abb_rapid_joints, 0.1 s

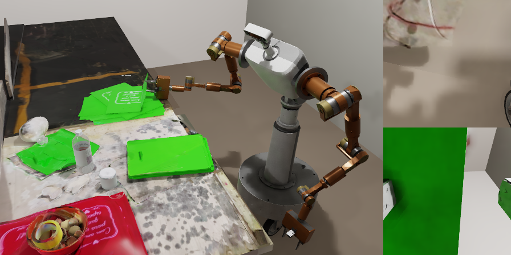R joints 107 -93 -32 -110 -51 -9 -18, 580 -754 104, 88 -46 14, -12 6 99, 60. L joints 72 98 -93 -82 9 44 -17, 378 444 -369, 24 -3 -97, 1 -100 3, 84. Base. Camera 1449 1103 1129, -46 -69 -56, -83 55 0
T_ROB_R: MoveAbsJ [106.7,-92.7,-32.0,-110.0,-50.8,-9.4,-17.6], vmax, fine, tool0;
T_ROB_R: g_MoveTo 60.3;
T_ROB_L: MoveAbsJ [72.2,98.3,-92.8,-81.7,9.1,44.1,-17.5], vmax, fine, tool0;
T_ROB_L: g_MoveTo 83.9;
Set_base [0.0,0.0,0.0];

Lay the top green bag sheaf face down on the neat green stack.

T_ROB_R: MoveAbsJ [94.5,-78.7,-44.8,-114.4,-45.1,12.6,-10.8], vmax, fine, tool0;
T_ROB_R: g_MoveTo 59.8;
T_ROB_L: g_MoveTo 82.7;
